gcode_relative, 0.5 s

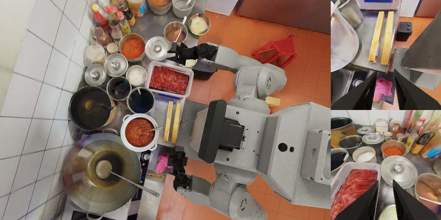R 354 -350 406, 83 7 -55, 10 -100 2, 33. L 200 134 320, 23 -61 -76, -97 -22 -11, 40. Camera 280 15 1422, 2 -7 -100, -97 -23 -1

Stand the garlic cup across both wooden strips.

T1 G91 G1 X-39.3 Y-49.0 Z-7.9 A4.1 B4.7 C1.6 S34.0
T2 G91 G1 X-15.5 Y48.1 Z8.2 A-0.7 B4.2 C8.3 S41.2
